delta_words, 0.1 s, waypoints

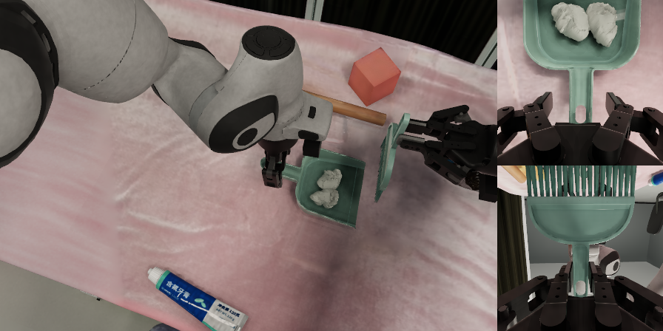R 248 619 388, -97 2 24, -24 1 -97, 19. L 60 793 428, 10 99 -2, -25 1 -97, 64. Camera 840, 0 88 48, 100 0 0

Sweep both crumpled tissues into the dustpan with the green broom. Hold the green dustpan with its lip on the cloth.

R left 35 up 45 away 8 tipnear 2 tipright 7 close 19 L left 10 up 65 tipnear 1 open 2
